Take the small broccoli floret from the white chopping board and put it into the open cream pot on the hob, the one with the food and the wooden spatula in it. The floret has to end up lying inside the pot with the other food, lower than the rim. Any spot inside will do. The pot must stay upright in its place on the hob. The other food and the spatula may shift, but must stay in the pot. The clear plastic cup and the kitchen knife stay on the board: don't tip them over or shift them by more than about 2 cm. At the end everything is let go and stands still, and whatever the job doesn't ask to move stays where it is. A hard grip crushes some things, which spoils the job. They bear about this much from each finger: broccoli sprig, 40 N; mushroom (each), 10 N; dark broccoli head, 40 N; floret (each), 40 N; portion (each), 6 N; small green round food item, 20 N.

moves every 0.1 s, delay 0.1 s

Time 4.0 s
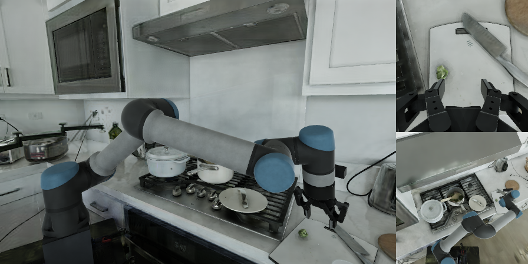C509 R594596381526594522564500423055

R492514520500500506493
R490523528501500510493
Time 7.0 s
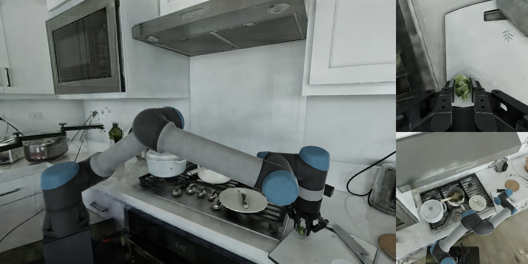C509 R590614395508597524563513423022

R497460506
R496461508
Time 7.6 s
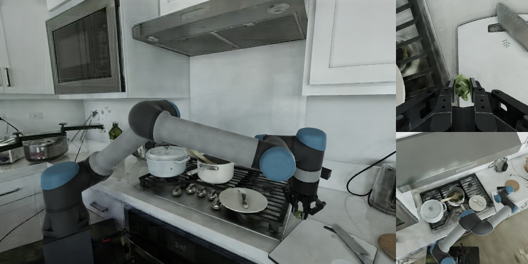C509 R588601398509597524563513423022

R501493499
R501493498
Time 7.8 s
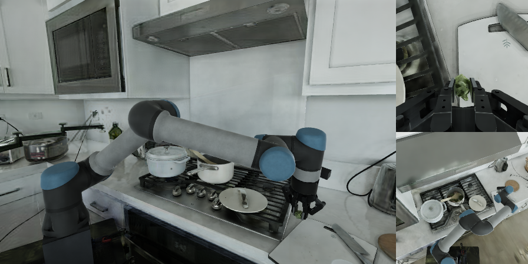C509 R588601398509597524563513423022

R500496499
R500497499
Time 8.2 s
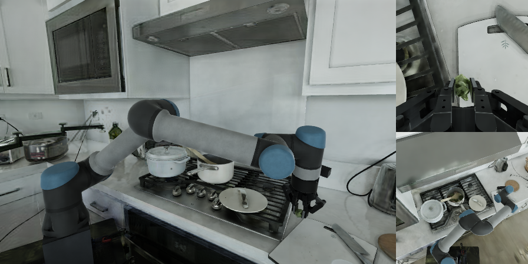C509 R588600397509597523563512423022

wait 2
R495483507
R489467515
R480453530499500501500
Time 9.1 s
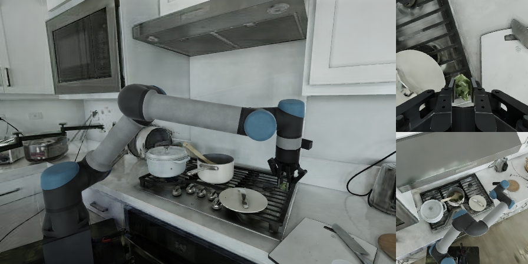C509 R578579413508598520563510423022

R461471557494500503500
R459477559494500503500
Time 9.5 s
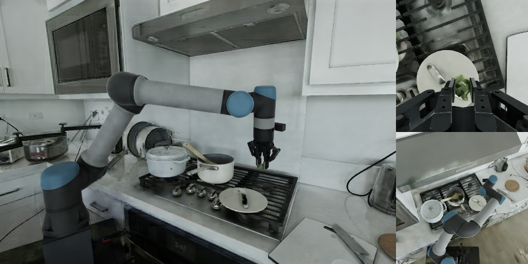C509 R563569433505599512563507423022

R458488561494499503500
R457493562495499503500
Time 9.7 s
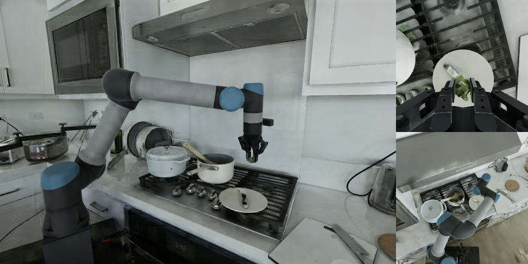C509 R556566444504600509563504423022

R457496562495500503500
R457502562496500502500
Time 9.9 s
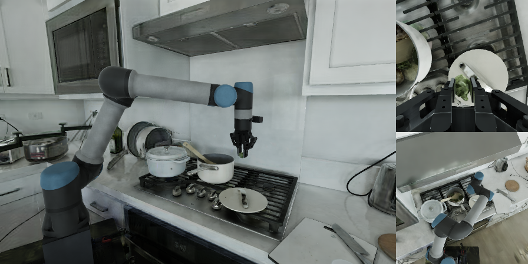C509 R548564455502600505563503423022

R457504562496500502500
R460509557497500501500
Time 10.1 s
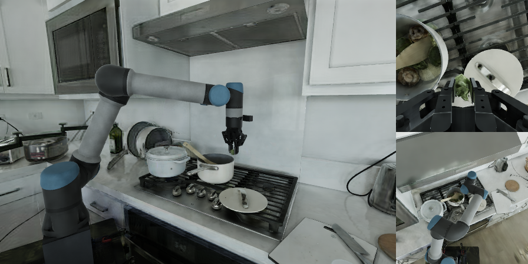C509 R540564466501600503563502423022

R463511552
R472513540
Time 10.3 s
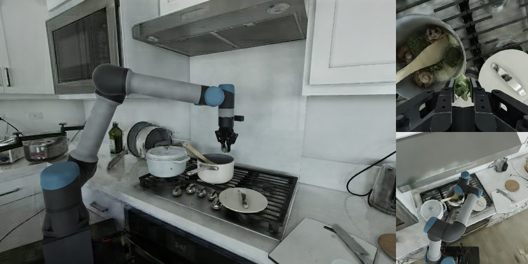C509 R533565477500600501563500423022

R477512532
R488508517
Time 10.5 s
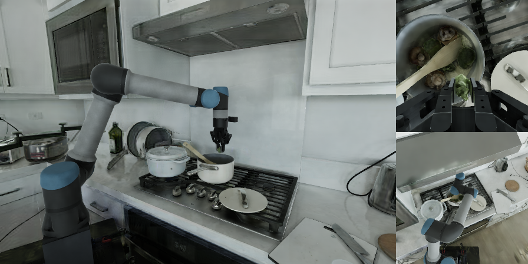C509 R528567484501600501563500422022

R494504508
R499502501
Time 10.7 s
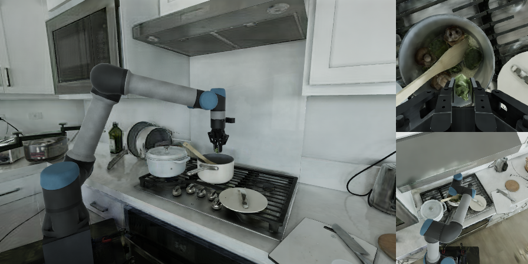C509 R526568487501600501563500422022

R499502501
R499502501
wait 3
R501513501
R502525502
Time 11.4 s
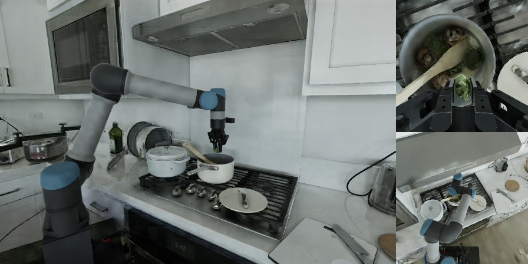C509 R526569487501600501563500423022

R502538502
R501542501
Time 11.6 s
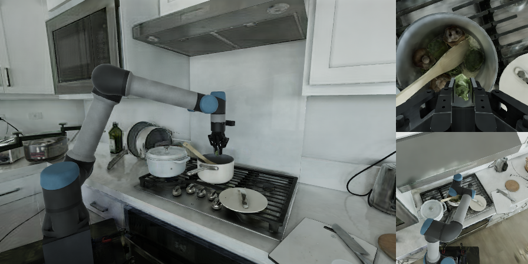C509 R527574487501600501563500423022

R501543500
R500540500
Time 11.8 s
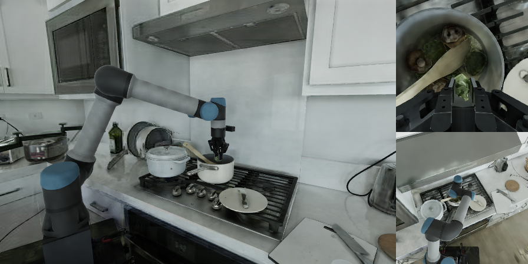C509 R527581487501600501563500423022

R500534500
R500529500
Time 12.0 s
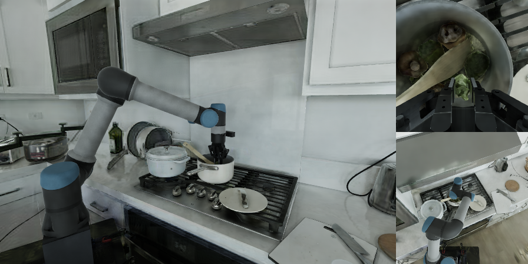C509 R527588487501600501563500423022

R500521500
R500517500
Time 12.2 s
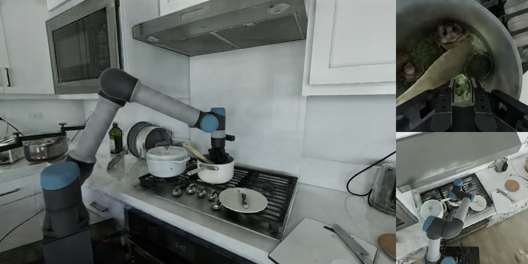C509 R527593487501600501563500423022

R500509500
R500505500
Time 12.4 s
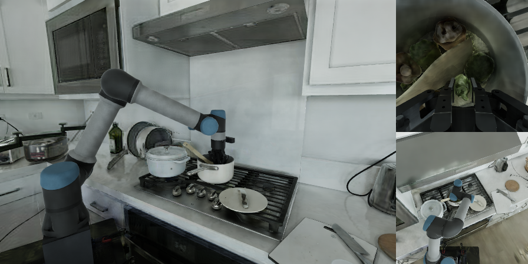C509 R527595487501600501563500423022

R499502500
hold
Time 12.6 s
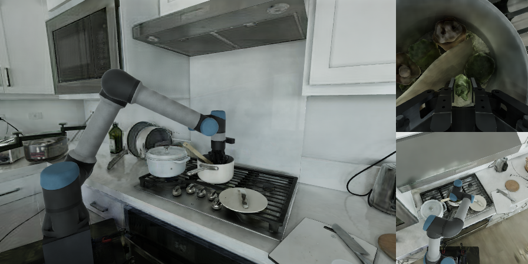C509 R527596487500600501563500423022

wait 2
R500500500500500501518
R500500500500500500518
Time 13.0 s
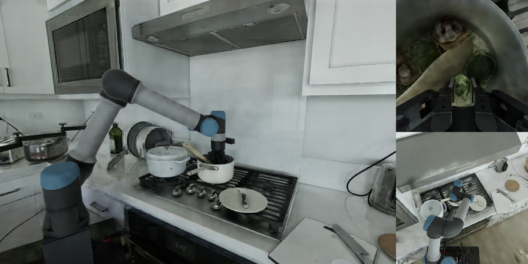C509 R527596487500600501563500423022

R501499500500500500518
R501499500500500500505
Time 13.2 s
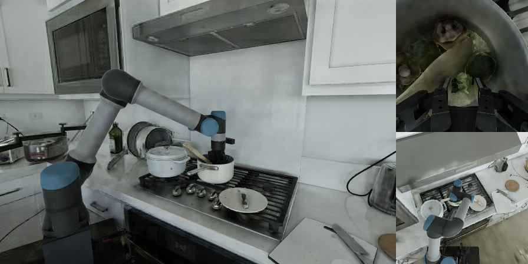C509 R527596487500600500563500423038

R500489500
R500482500
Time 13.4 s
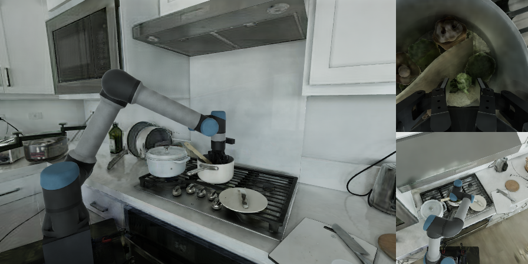C509 R527596487500600500563500423040

R500466499
R500457499
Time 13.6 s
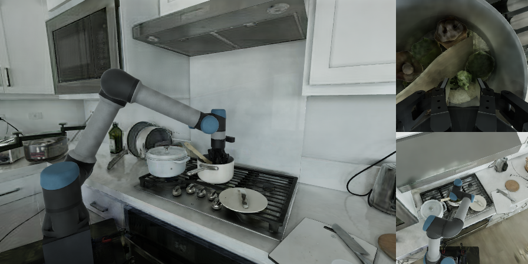C509 R526592487499600500563501423040

R497444496
R494438494
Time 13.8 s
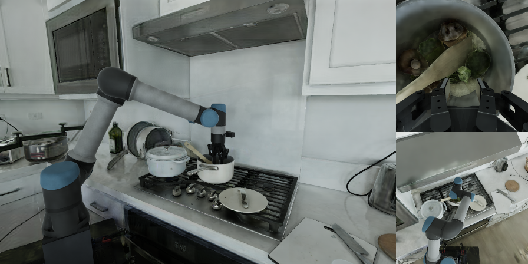C509 R526585487499600500563501423040

R487441488
R482449484
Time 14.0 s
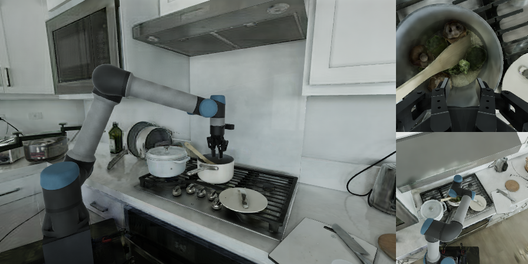C509 R524574486499600500563501423040

R480465482
R481475483
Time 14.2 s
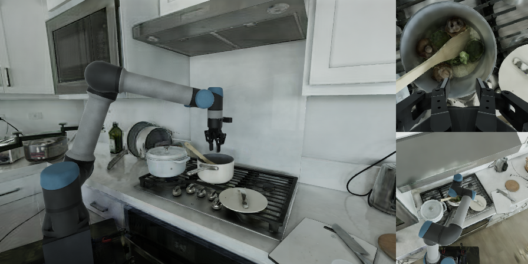C509 R521566483499600500563501423040

R489488489
R496493494
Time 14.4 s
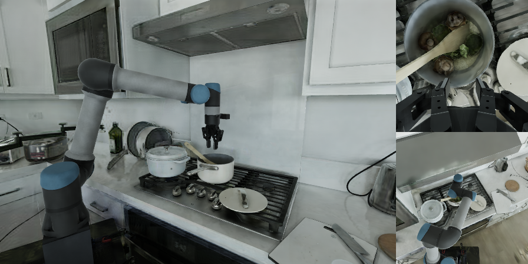C509 R517561480500600500563501423040

R500498498
R500498499
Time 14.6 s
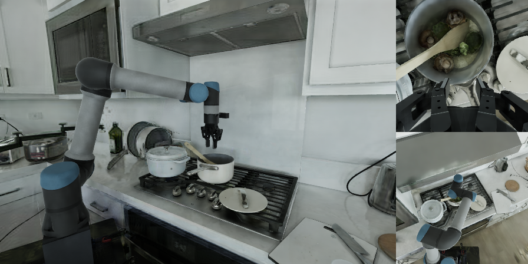C509 R517561480500600500563501423040

R500498499
R500498499
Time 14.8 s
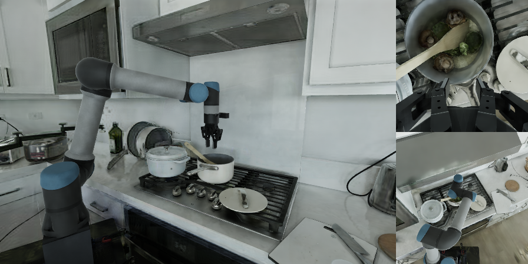C509 R517561480499600500563501423040

hold
hold
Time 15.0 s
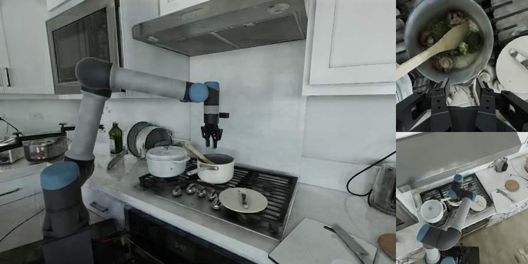C509 R517561480500600500563501423040

hold
hold
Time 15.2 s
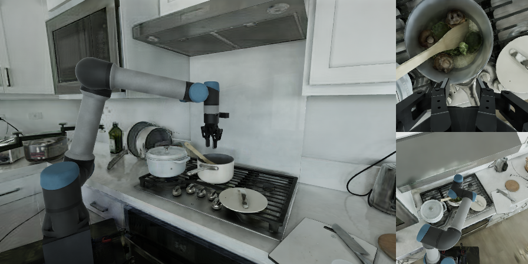C509 R517561480500600500563501423040

hold
hold
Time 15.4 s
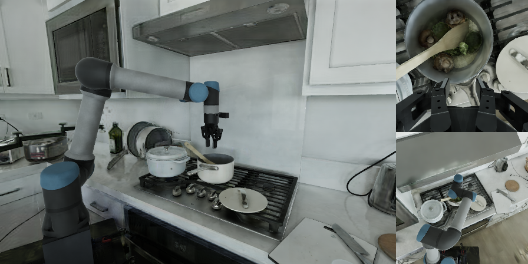C509 R517561480500600500563501423040

hold
hold
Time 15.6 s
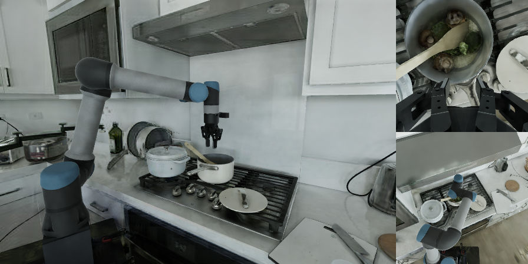C509 R517561480500600500563501423040

done
